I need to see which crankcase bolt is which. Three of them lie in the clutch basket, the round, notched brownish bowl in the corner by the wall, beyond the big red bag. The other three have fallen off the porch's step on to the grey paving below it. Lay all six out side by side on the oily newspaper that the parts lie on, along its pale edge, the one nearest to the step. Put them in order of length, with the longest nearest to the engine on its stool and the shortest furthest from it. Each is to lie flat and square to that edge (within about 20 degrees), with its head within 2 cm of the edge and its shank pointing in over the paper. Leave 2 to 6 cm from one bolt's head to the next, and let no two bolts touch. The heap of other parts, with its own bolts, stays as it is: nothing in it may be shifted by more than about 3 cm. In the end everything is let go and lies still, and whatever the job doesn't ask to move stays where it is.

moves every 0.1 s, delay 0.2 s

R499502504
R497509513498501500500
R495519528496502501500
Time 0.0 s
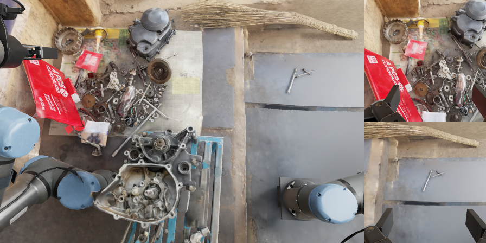C576 R632641327501587549600501495088 L400644340501588548600502495087

R492532543494504501500
R491543555493505502500
R491558563491506502500
R493573567489507502500
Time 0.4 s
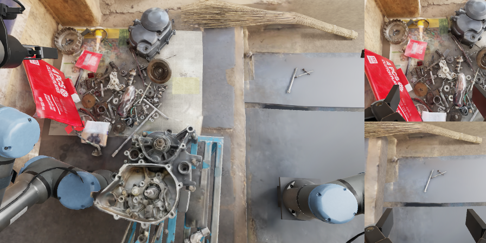C576 R630649338502589545600502492088 L400644340501588548600502495087

R495587567488507502500
R497599564488508502500
R501611557488508503500
R504619548487509503500
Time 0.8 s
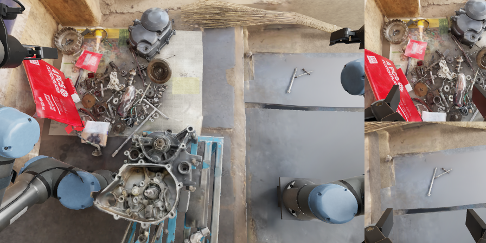C576 R627676362503595532599503484088 L400644340501588548600502495087

R507625536487509503500
R509625525487509502500
R510620514489509502500
R511611503490508502500
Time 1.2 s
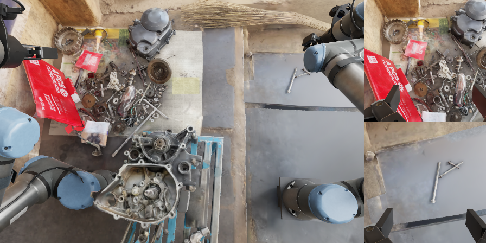C576 R629719378502599516596503472088 L400644340501588548600502495087

R510598496491507502500
R509582491492505501500
R507562490494504501500
R504537494497503500500
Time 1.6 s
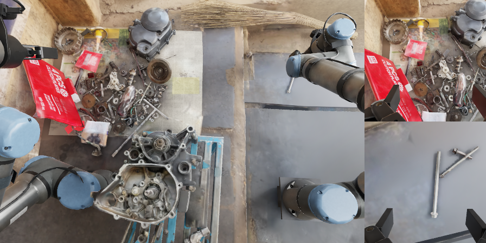C576 R632758379500600504593501463088 L400644340501588548600502495087

R502517497
R501505499
hold
hold
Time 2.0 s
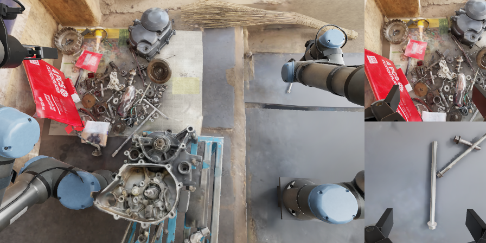C576 R634771377500600500592500460088 L400644340501588548600502495087

hold
R502511499
R506532496
R508540495
R507527495
R503508498
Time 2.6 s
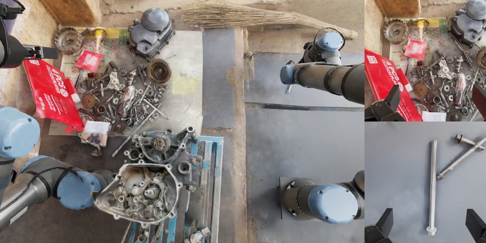C576 R634777377500600500592500460088 L400644340501588548600502495087

hold
hold
hold
R500501501500500500460
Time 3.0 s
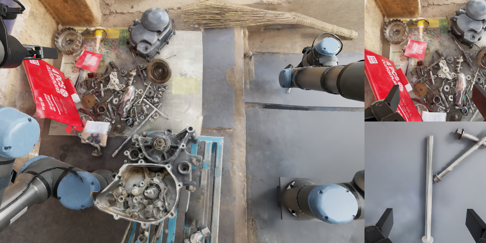C576 R636781376500600500592500460088 L400644340501588548600502495087

R500502501500500500460
R500503501500500500460
R500503500500500500460
R500503500500500500469
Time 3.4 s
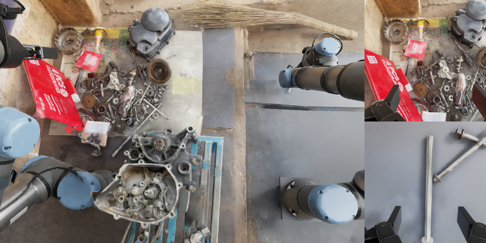C576 R636782376500600500592500460063 L400644340501588548600502495087

R500503500500500500477
R500506500500500500489
R500508500
R500509500
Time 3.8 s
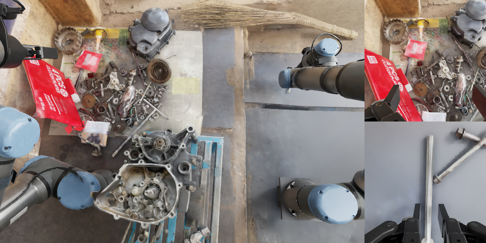C576 R636783376500600500592500460024 L400644340501588548600502495087

R500506501
R500503501
R500502501
hold
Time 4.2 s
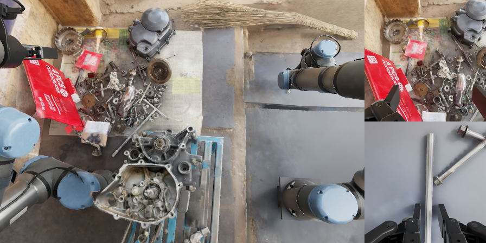C576 R636785376500600500592500460024 L400644340501588548600502495087

hold
R500500501500500500476
R500500501500500500476
R500500500500500500477
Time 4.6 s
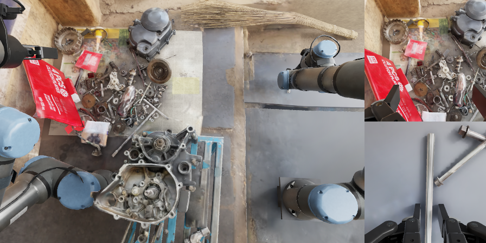C576 R636786376500600500592500460023 L400644340501588548600502495087

R500500499500500500492
R500500499500500500492
R500500499500500500492
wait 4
R500494499
R500488499
R500483500
R500482501
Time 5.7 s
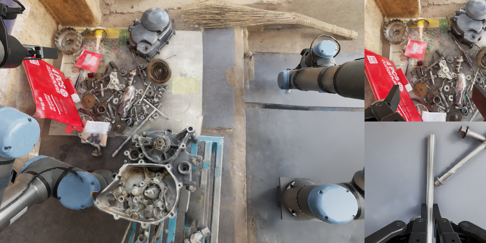C576 R636785376500600500592500460008 L400644340501588548600502495087

R500488501
R500493500
hold
hold
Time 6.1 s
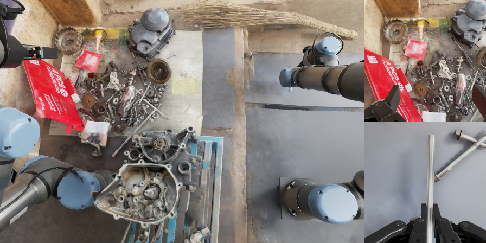C576 R636780376500600500592500460008 L400644340501588548600502495087

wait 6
R494497504500499500492
R478487513500494501492
R453471525500488501492
R426453534500481501492
R403436535500477501492
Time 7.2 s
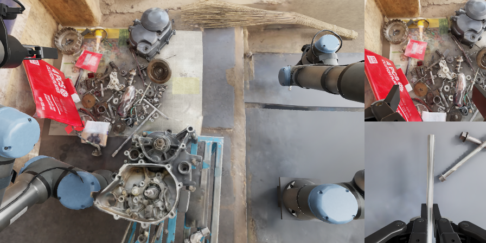C576 R632777378500600499593500464008 L400644340501588548600502495087

R383421530499472501492
R368408517499469501492
R410437507499479501492
R408432494500479501492
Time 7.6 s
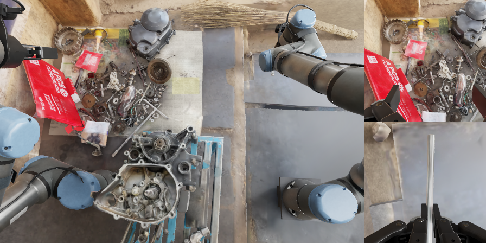C576 R597754389499600498600501493008 L400644340501588548600502495087

R399420480499476501492
R408427482500478501492
R416426470499478501492
R417421457499477501492
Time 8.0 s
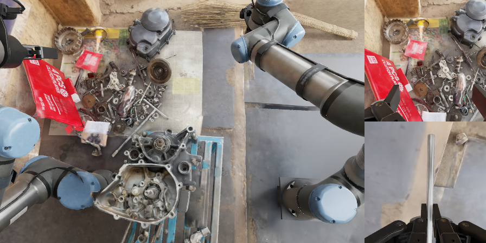C576 R560726387499600497597502522008 L400644340501588548600502495087

R424428460500479501492
R439434456500481501492
R446436450499481500492
R435418436499477501492
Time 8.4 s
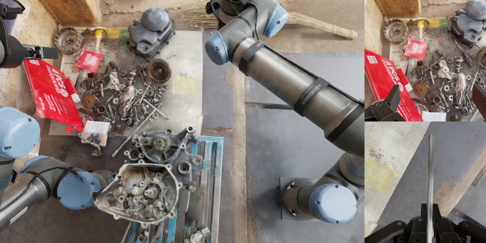C576 R534701374499600496589503546008 L400644340501588548600502495087

R456439447499483501492
R474462466500489501492
R489483484500495500492
R497496496
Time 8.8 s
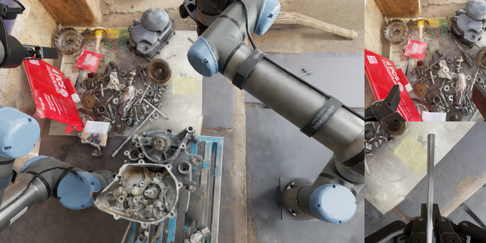C576 R516678355499600495576504565008 L400644340501588548600502495087

hold
hold
hold
hold
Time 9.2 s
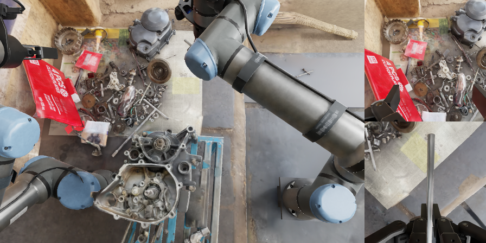C576 R514675353500600495574504567008 L400644340501588548600502495087

hold
R496505501500498500492
R491519502500493500492
R483541504500486501492
R479563505500480501492
R476578504500475501492
R476587500499471501492
R479592496499469501492
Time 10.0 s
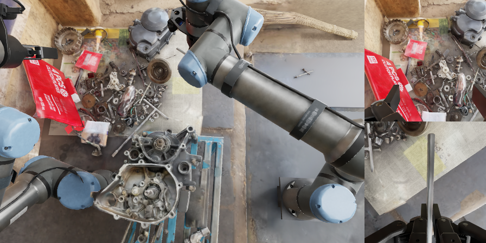C576 R508690354499600495560505580008 L400644340501588548600502495087

R484591493499469501492
R489585490500471501492
R494573489500475501492
R497557490500481501492
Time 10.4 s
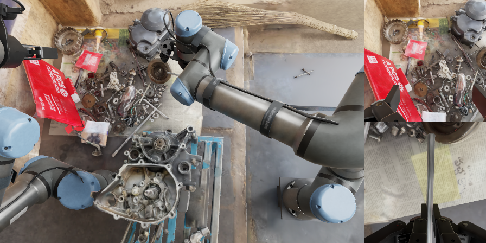C576 R501722353500600494527506596008 L400644340501588548600502495087

R500536493499488500492
R500517496499494500492
R501506498
R501502499
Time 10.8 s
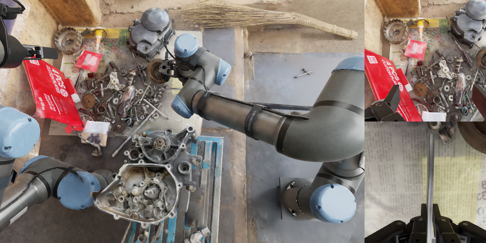C576 R500740350500600494505506600008 L400644340501588548600502495087

R501502499
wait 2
R500506500
R500510500
R500512500
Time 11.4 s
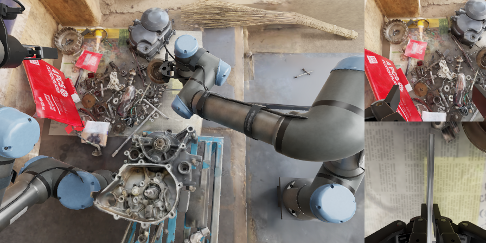C576 R500741350500600494504506600008 L400644340501588548600502495087

R500511500
R500509500
R500507500
R500504500
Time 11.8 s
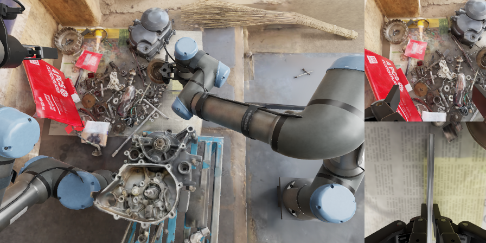C576 R500745350500600494504506600008 L400644340501588548600502495087

R500503500
R500502500
hold
R500501500500500500514
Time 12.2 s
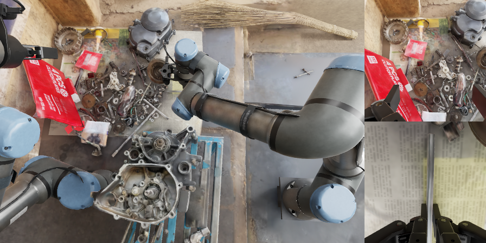C576 R500746350500600494504506600008 L400644340501588548600502495087

R500500500500500500514
R500494500500500500514
R500488499500500500505
R499482500
